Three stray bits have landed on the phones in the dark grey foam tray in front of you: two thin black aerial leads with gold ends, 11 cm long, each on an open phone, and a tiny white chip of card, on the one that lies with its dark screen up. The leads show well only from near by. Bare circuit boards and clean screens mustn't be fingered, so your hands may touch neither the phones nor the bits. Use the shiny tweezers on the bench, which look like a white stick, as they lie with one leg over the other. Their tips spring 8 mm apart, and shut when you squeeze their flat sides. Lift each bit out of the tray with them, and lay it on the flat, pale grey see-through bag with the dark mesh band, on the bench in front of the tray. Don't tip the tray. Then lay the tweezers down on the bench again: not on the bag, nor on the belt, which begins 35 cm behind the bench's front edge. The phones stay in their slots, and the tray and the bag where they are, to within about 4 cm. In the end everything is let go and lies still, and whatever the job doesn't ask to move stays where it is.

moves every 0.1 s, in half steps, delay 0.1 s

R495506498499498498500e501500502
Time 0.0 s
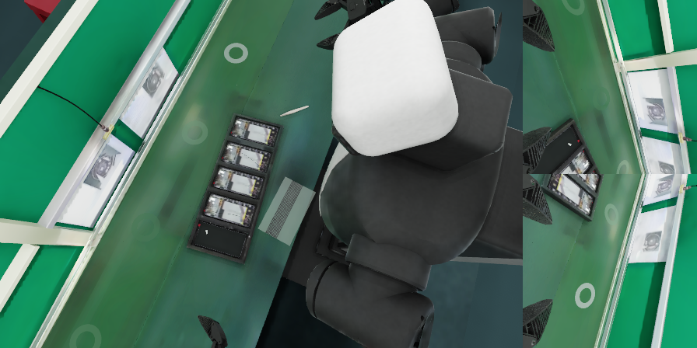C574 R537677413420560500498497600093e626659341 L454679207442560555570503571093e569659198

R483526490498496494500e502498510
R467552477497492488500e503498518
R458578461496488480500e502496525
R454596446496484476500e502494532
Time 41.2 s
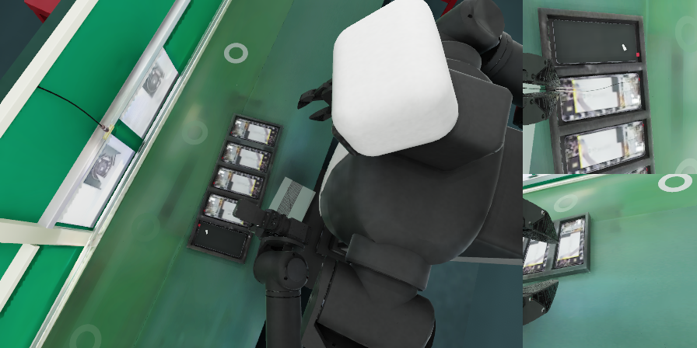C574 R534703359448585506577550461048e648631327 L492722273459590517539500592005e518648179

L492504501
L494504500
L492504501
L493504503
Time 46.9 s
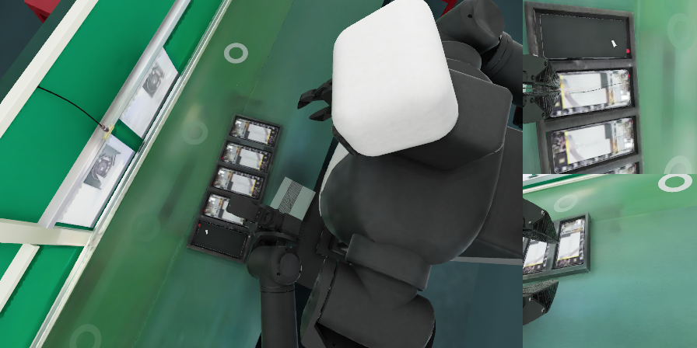C574 R534703359448585506577550461048e648631327 L488721277457588522539496592003e519649179

L487506495516502507500e538480471
L487504490516504508500e543474467
L488502486515508511500e544468465
L493500483514512512500e543462463
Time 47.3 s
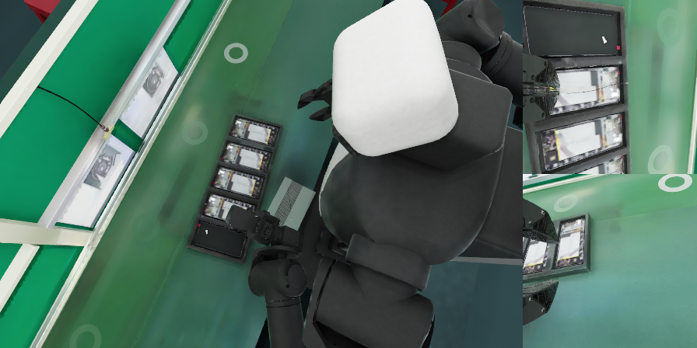C574 R534703359448585506577550461048e648631327 L484721276453581536545488588003e527643172

L498498479514518512500e543456463
L506494478512524512500e540450462
L515494474507528512500e534446467
L529494477505532511500e528446469
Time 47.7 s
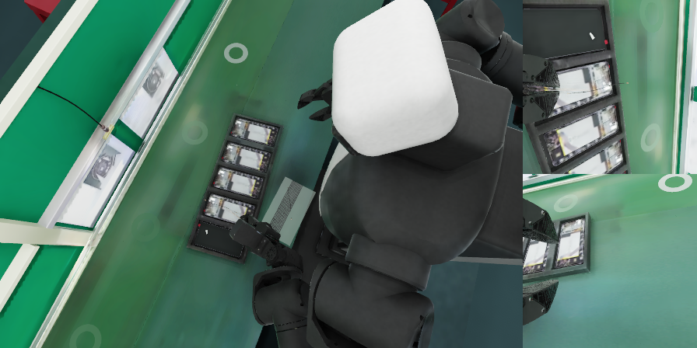C574 R534703359448585506577550461048e648631327 L486719274454572552563486576003e534634166

L538496478503534507500e522446474
L548498480502536504500e514448477
L550500479500536504500e509452481
L551500481499532503500e507458484
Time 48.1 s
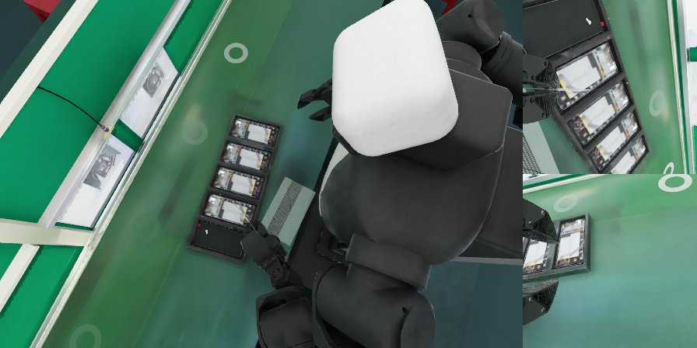C574 R534703359448585506577550461048e648631327 L494718271465569563580487559003e537625162

L547502483498526501500e504466490
L538502487497520499500e501476493
L524502490497512499500e500484496
L509500496e501494497
